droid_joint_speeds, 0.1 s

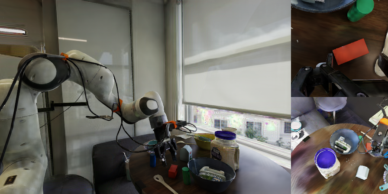R joints 1 -2 5 -126 -28 123 -87, 533 -31 49, 8 -39 -92, -94 -32 6, 76. Camera 156 -548 397, 44 90 -6, 90 -44 -2

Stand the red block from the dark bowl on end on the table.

[0.08, 0.27, 0.02, 0.39, -0.04, -0.46, 0.67, 0.16]
